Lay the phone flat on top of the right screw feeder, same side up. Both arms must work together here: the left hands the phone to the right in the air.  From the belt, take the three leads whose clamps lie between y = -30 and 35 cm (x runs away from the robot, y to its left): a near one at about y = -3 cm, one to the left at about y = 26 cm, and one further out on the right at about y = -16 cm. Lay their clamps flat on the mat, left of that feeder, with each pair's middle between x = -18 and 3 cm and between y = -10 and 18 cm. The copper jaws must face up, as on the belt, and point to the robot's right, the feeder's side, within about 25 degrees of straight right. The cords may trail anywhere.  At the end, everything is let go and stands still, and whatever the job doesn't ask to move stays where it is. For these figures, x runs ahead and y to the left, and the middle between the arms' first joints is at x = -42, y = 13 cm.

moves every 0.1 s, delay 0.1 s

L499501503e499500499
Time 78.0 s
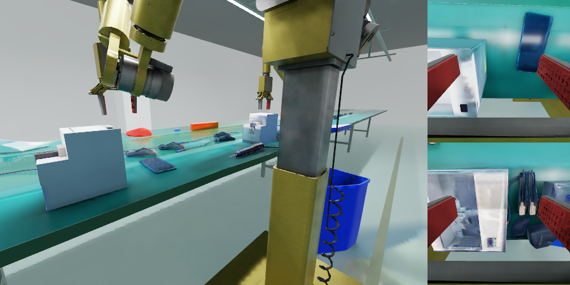C512 R580511539500600498574502567084e619481515 L423509394499600502571499570083e445480353

R501503497 L497506510500501503500e495499494
R501503497 L496512520501502505500e491498488
R500502498 L498519526501503506500e487497483
L504528528501503506500e485495480
L514538526500504504500e484494478
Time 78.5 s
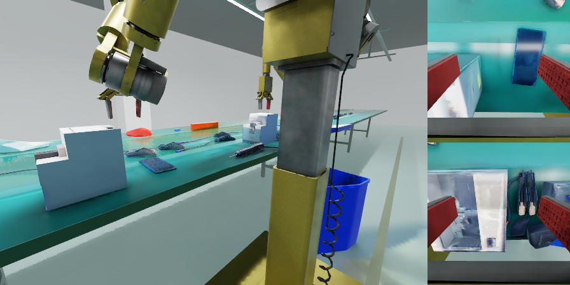C512 R580511540500600498574502567084e619481516 L422514405492600506573502569083e441478348

L524548519499504501500e484493477
L532555508498504498500e485493477
L537559496497503496500e487493478
L538558486496501495500e489493480
L536551480495500495500e491494484
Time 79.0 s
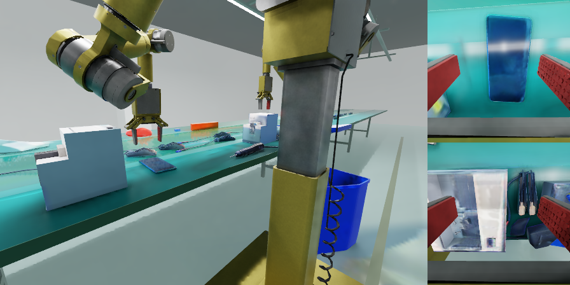C512 R580511540500600498574502567084e619481516 L438540413494600506577501564083e434475338

L529539479495500495500e494495488
L517524484497500497500e496497492
L505510491e498499495
L500503496
L500502498
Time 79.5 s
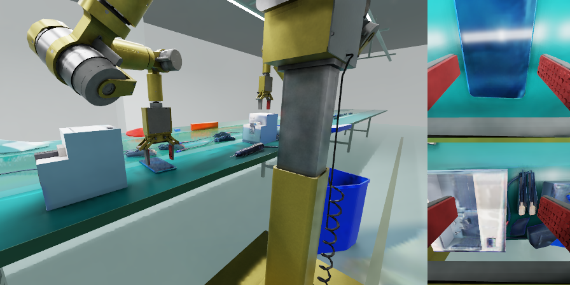C512 R580511540500600498574502567084e619481516 L448554407500600501577500564083e432473333

L500501498
L500501498
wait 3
L499504500e499499499
L499511499e497497498
L498512498e497496498
L498507498e498498499
hold
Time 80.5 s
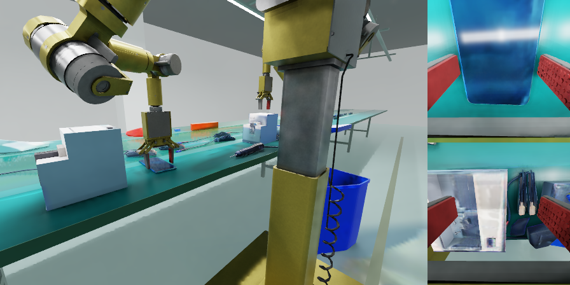C512 R580511540500600498574502567084e619481516 L448557407500600501577499564083e431473332

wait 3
L500501500
L500502500
L500501500500501500474e508511499
L500501500500500500474e508510499
L502501500500499499480
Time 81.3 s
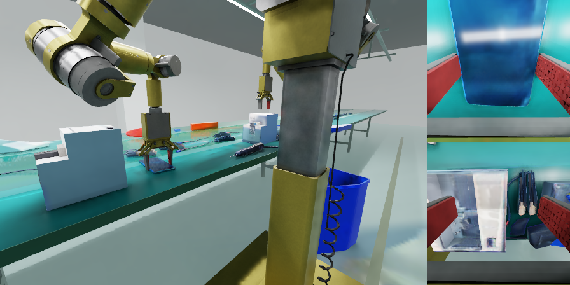C512 R580511540500600498574502567084e619481516 L448558406500600500577500563079e432474332

L501500500500500500480
L500501501500500500480
L500497500
L500492500
L502486502e510511503
L503480504e513514506
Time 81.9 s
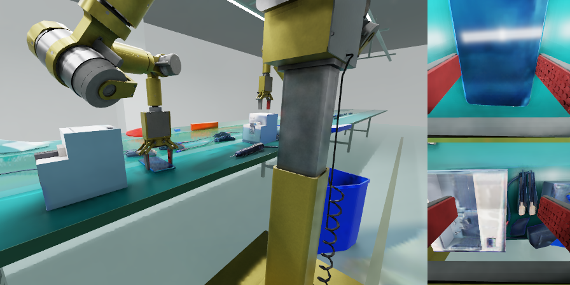C512 R580511540500600498574502567084e619481516 L448556406500600500577500564079e433475332

L505488504
L501497502
hold
hold
L512487511500507500490
L523474523500514500490
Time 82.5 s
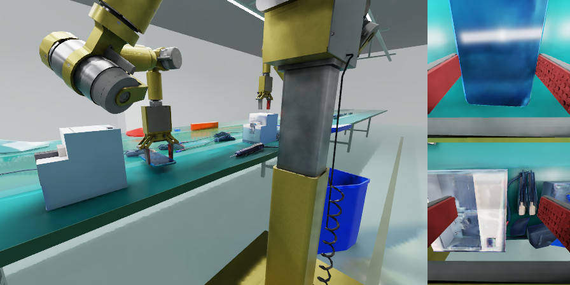C512 R580511540500600498574502567084e619481516 L449551407500600500578500563079e436478336

L529467532501517500490e514501543
L531465534501518500490e519502547
L534464535501519500490
L533463534501519500490
L532463534500519500490e523489549
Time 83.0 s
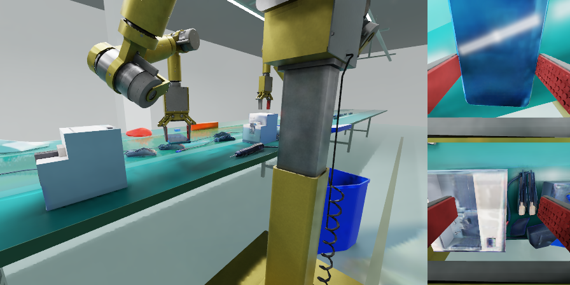C512 R580511540500600498574502567084e619481516 L465534423500600501594500534079e442475357

L531464534500519500490e528490548
L534465534501518499490
L532463534501518500490
L532463533500518500490
L532463533500519500490e526469539
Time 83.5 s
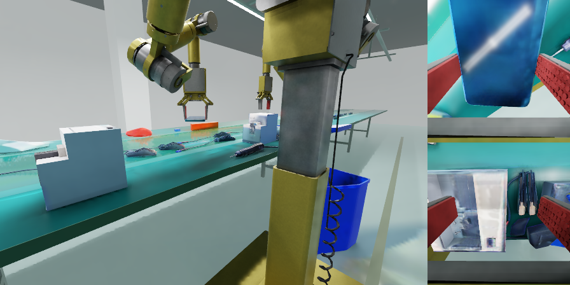C512 R580511540500600498574502567084e619481516 L481515440501600500600499500079e453465381

L530465531501518500490e525469535
L530467530501516500490
L516481517500509501490
L505494505
hold
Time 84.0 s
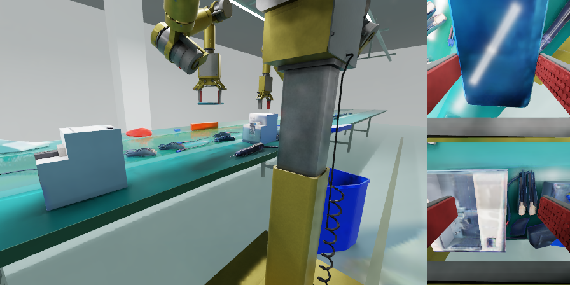C512 R580511540500600498574502567084e618481516 L494501452500600501597500474079e463451395

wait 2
R498500499e499499500
R491500498499501501500e497498501
R482499496498503502500e493496501
R473499492498505502500e490494502
R465499488497506502500e487492502
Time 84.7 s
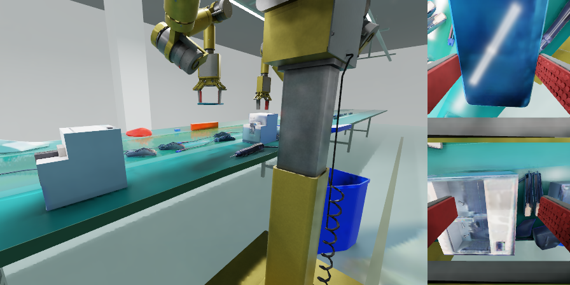C512 R575511538498600495576504564084e617480516 L494501452500600501597500474079e463451395

R459499485496506502500e484490502
R454497481495508502500e482488502
R452496476495509502500e481486502
R450496472494510501500e480485502
R450496469493511500500e478483501
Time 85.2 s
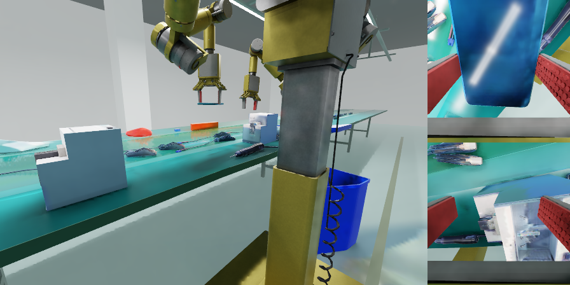C512 R551510528493599488585513550084e608474517 L494501452500600501597500474079e463451395

R451495466493513500500e478482500
R453494463493514499500e479481500
R456494462492514497500e478479500
R459494463492515496500e478478499
R463494463493516496500e480479498
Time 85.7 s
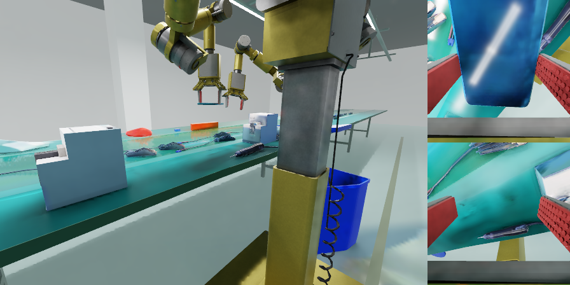C512 R526508509490596476596516523084e596464517 L494501452500600501597500474079e463451395

R467495464494516495500e482480497
R471496467494516495500e483479497
R474496470495516495500e484480496
R477496475495515495500e485481496
R480497478496513495500e487482496
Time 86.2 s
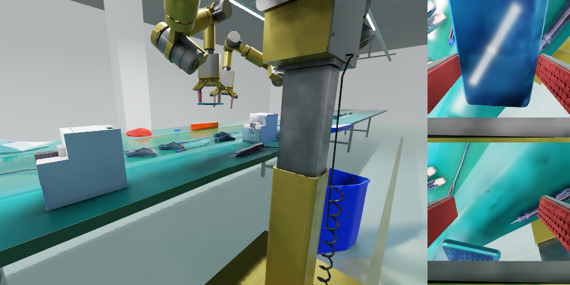C512 R509506491489594468599508491084e587453515 L494501452500600501597500474079e463451395

R484498482497511495500e489485496
R488498486498509496500e491488496
R491498490498507497500e495492498
R495499495499504499500e497496499
R498500498e500499500
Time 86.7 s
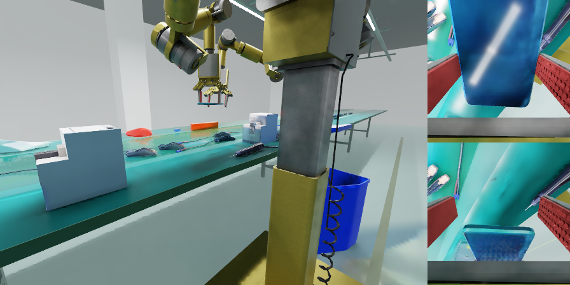C512 R502505484490593465596500473084e583447514 L494501452500600501597500474079e463451395

hold
hold
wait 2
R501500496
R502501492500499500500
R500502489
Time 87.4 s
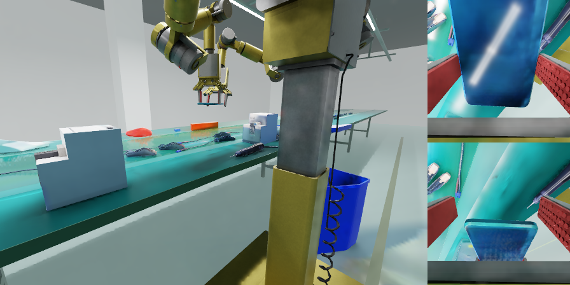C512 R501504482489593465596501473084e582446514 L494501452500600501597500474079e463451395

R498501487
R497500487e499495501
R498500492e500493504
R499500495
R498500493
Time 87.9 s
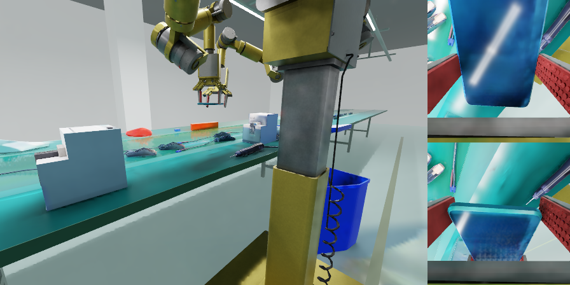C512 R501505476490593464596501474084e582446513 L494501452500600501597500474079e463451395

R498500492
R498500492
R498500493
R499500496
R497493489
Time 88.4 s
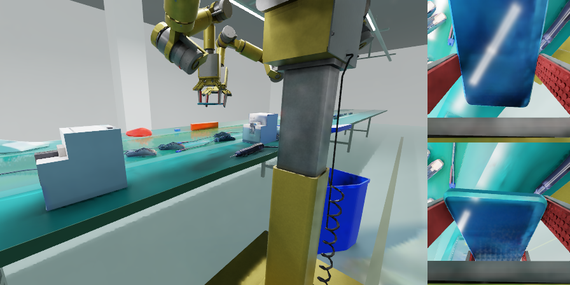C512 R500505473490593465596501473084e580446512 L494501452500600501597500474079e463451395

R495486480
R497491485500499500474
R499497496500499501474
R500500500500500500481
R500500501500500500481
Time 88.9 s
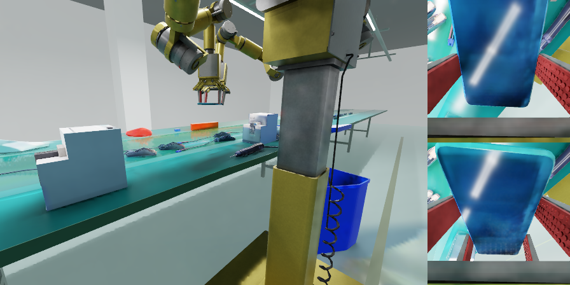C512 R498501467489593464596501473079e578444509 L494501452500600501597500474079e463451395

R500500500500500500481
hold
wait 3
L499500500500500500514
hold
hold
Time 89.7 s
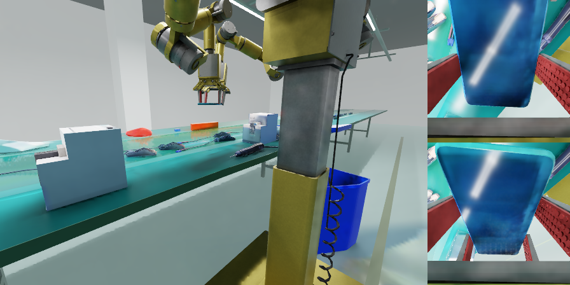C512 R498501467489593464596501474079e578444509 L494501452500600500597500474079e463450395

hold
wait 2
L499487500500501500500
L498474499500502500500
L492473499501509500500
L486477498501516500500
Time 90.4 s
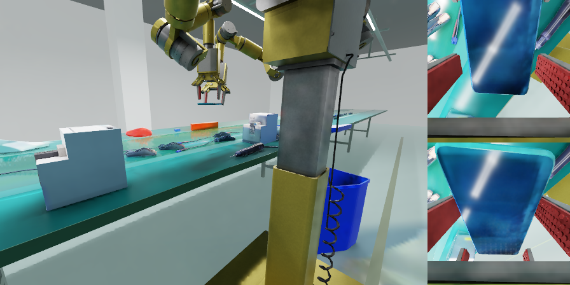C512 R498501467489593464596501473079e578444509 L493495451500600500595500470080e462447396

L482480497500517500500
L482482497500516500500
L482482496500516500500
L482482496500517500500
L483484497501515500500
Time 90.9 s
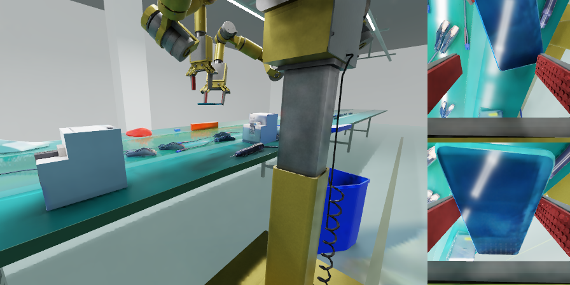C512 R498501467489593464596501473079e578444509 L484485450500600500581500441080e456439395

L486485498501513500500
L492492498500507500500
L497497500
hold
hold
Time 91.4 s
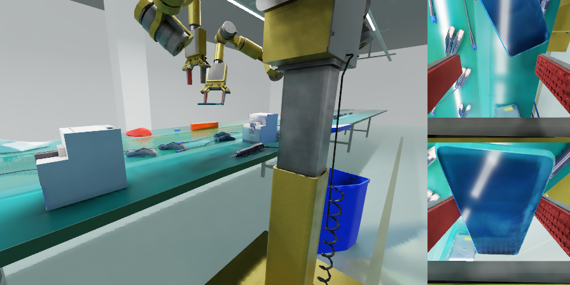C512 R498501467489593464596501473079e579445510 L480480449500600501571501430080e453435394

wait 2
R504501506e504503504
R515505520497500500490e515513513
R531510540494500500490e530524523
R547514559493502499490e545532531
R562516572494503500490e558535533
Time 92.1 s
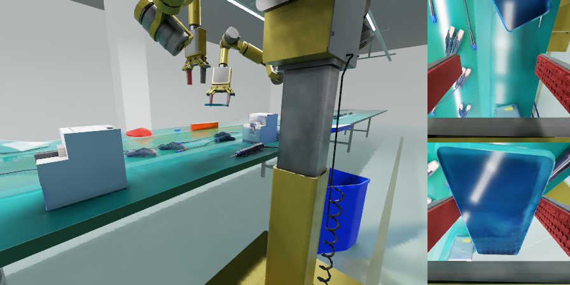C512 R508504479489591460597500474079e588451516 L480480449500600501571501430080e453435394

R577517580497503501490e570535532
R589516582500503501490e577530528
R595513578503503501490e579523522
R594509569505502500490e574515515
R586504556507502498490e563507510
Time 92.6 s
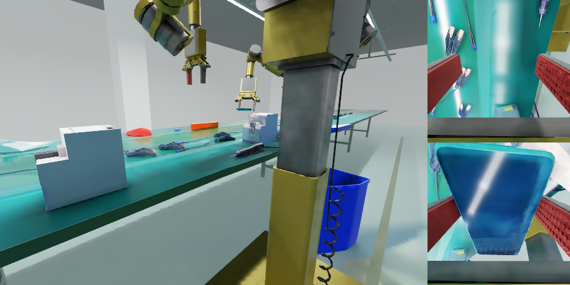C512 R552511519487590459596501472079e623466530 L480480449500600501571501430080e453435394

R568500541506501498490e549502506
R541498523504500499490e529500503
R516499508e511500501
R503500502
hold
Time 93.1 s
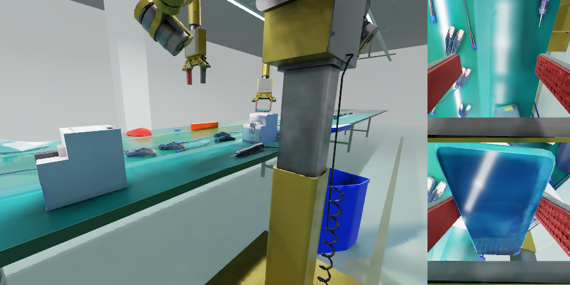C512 R576511534489593466596500471079e642467533 L480480449500600501571501430080e453435394

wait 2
R500504500
R499507500
R500507499
R500506500
R500505500
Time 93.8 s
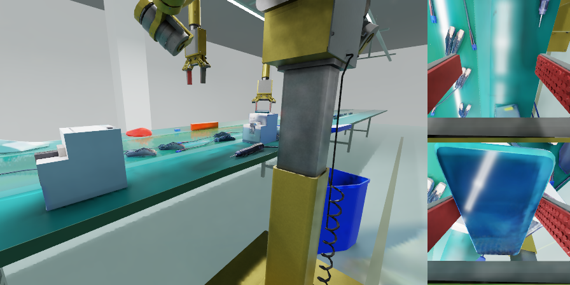C512 R576513534489593466596501471079e642468532 L480480449500600501571501430080e453435394

R500503500500501500514
R500501500500501500505
R500500500500500500505
hold
hold
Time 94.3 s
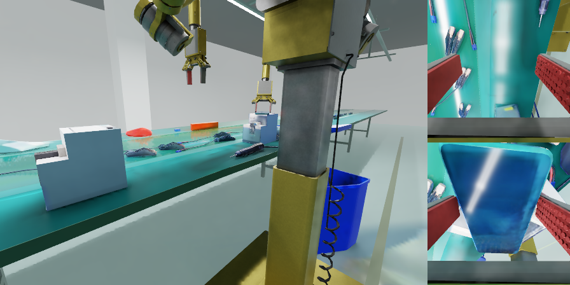C512 R576515534489593466596501470081e642469532 L480480449500600501571501430080e453435394

hold
hold
R502489504
R503478508
R501484506
R500495502
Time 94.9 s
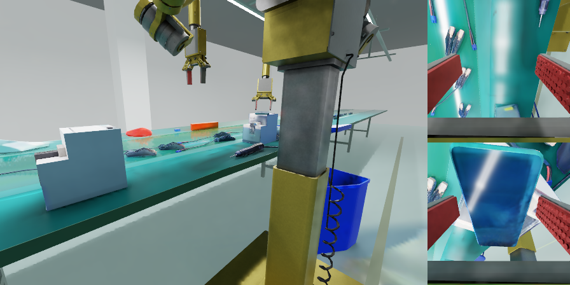C512 R576510535488593466596501471082e641466533 L480480449500600501571501430080e453435394

hold
hold
R484490506501506497500
R469479511502511495500
R458470513503513495500
R455467515503515494500
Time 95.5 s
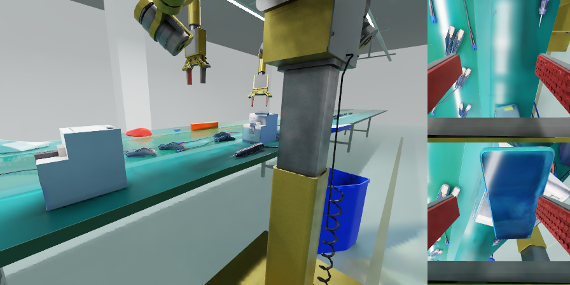C512 R569504539489594469591497459082e633460535 L480480449500600501571501430080e453435394

R456468514503515494500
R459471513503514495500
R477483507501507498500
R494494501
hold
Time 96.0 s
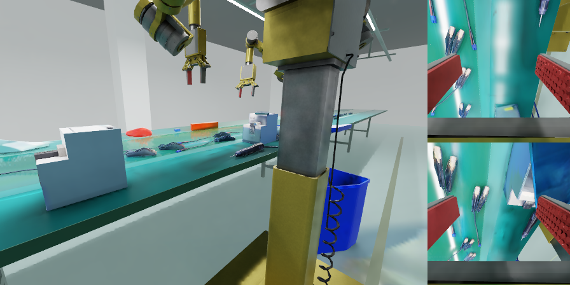C512 R551491545490596475580492440082e615445537 L480480449500600501571501430080e453436394

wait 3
L500503502e500501500
L500510508501502498500e500505499
L499518517502504496500e499509498
L495527525503504495500e499512497
L491536530504505495500e499516495
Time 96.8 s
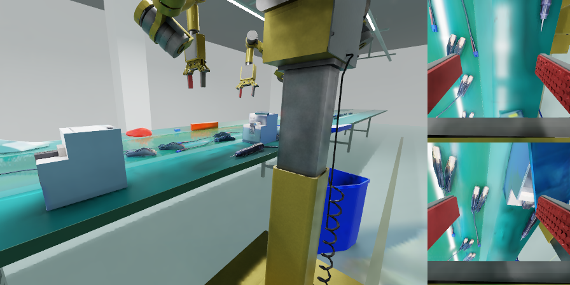C512 R551491545491596475580492440082e615445537 L480485454504600503567500426080e453438393

L485544532505506496500e499519494
L479550533506507498500e499521493
L473555531507508500500e499521492
L467558527506509502500e500522491
L463560521505510504500e501521492
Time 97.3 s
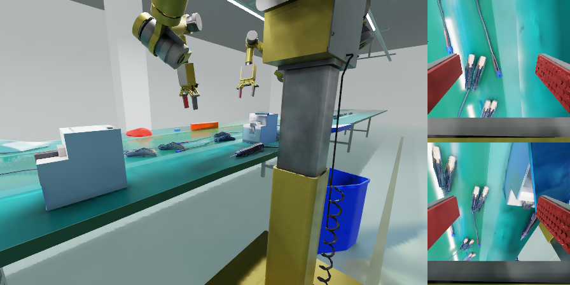C512 R551491545491596475580492441082e615445537 L469510473510598514556507417080e452448389

L462559515505510505500e501520491
L462556509504509506500e500519491
L465551504503509506500e501516492
L471542500502509506500e502513494
L479531498501506505500e502510495
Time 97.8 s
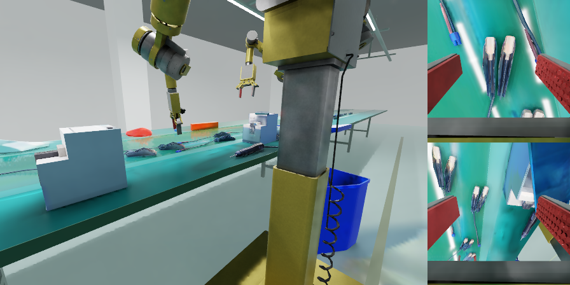C512 R551491545491596475580492441082e615445537 L450538480503598522538519409080e453457385

L488518498500503503500e501505498
L495507499e501502500
hold
hold
hold
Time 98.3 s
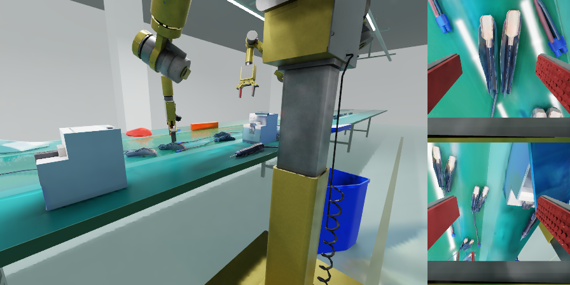C512 R551491545491596475580492441082e615445537 L445545479500598522533521408080e453460384

hold
L498506500500499499494
L496512501500499499494
L497509501500499500495
L499508502
L500512503
L500514502
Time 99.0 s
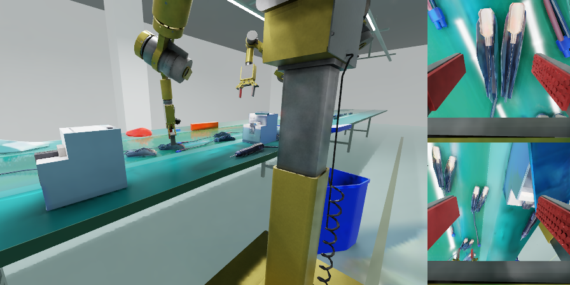C512 R551491545491596475580492441082e615445537 L444550480500597522534521409074e454460385

L500513502
L501507501500500500460
L501501500500500500460
L500500500500500500463
L500500500500500500473
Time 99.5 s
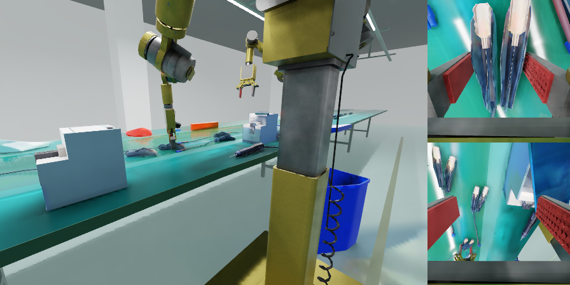C512 R551491545491596475580492441082e615445537 L444554481500598522534521408056e456460387

L500500500500500500473
L500500500500500500473
L500486500
L500471500
L508460497
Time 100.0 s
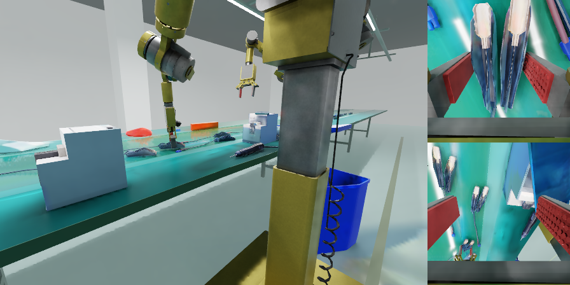C512 R551491545491596475580492441082e615445537 L444550480500598522534520408056e455460386

L515454493500499500490
L526459488500497500490
L535466485500497500490
L540471482499498499490
L540471482499497499490
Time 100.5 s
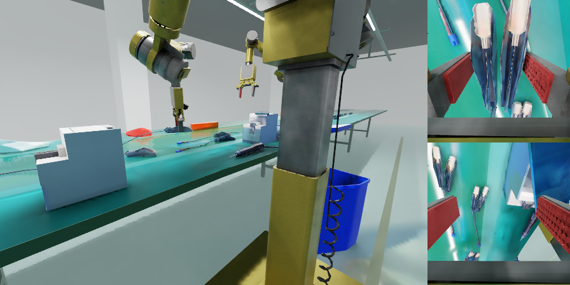C512 R551491545491596475580492441082e615445537 L457529474500598521539519410056e452461383

L541471482500497500490
L542471482500498500490
L541472482500498499490
L541471482500497499490
L541471482499497500490e521502513
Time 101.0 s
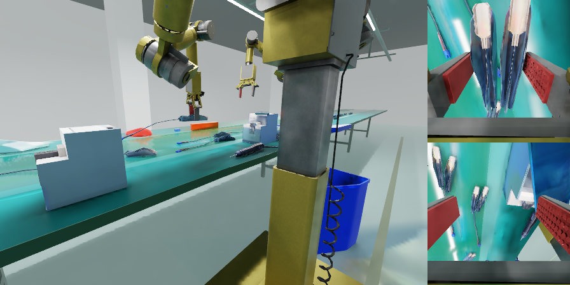C512 R551491545491596475580492441082e615445537 L477514464499598520545518413056e456463385

L542471482499498500490e523499515
L540472484500498499490
L536474485500498499490
L521486492
L507496499
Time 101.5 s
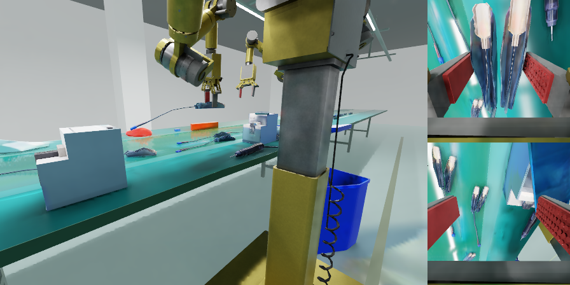C512 R551491545491596475580492441082e615445537 L496500455499598518550517415056e466462391

Le496497500
Le496497500
hold
hold
hold
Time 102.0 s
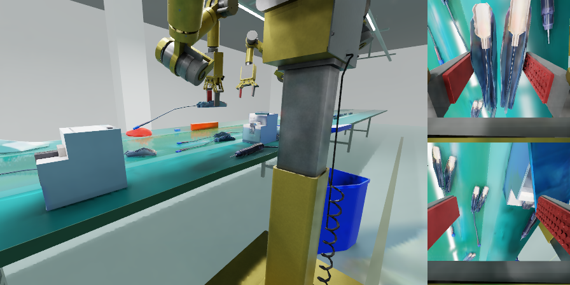C512 R551491545491596475580492441082e615445537 L498499455499598519550517415056e467463391

L501507501e501505498
L504526502500498499490e508519492
L509550501499496498490e517536483
L515569497499497498490e525547475
L520577492499498499490e532551469
L523577485498498500490e536548465
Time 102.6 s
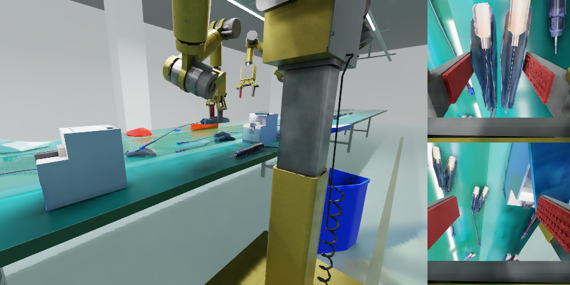C512 R551491545491596475580492441082e615445537 L502522456500598519554516417056e474477384

L524569481498499501490e536540466
L522553482499501501490e530530470
L516532487e519518481
L507513494e508506492
L502503499
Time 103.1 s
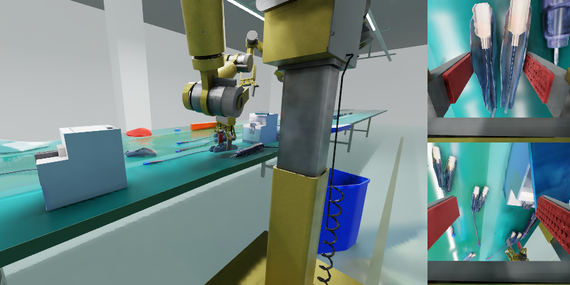C512 R551491545491596475580492441082e615445537 L511548449499598517554515417056e488493370

hold
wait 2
L500504500
L499509500500500501490
L499509499
L500507499
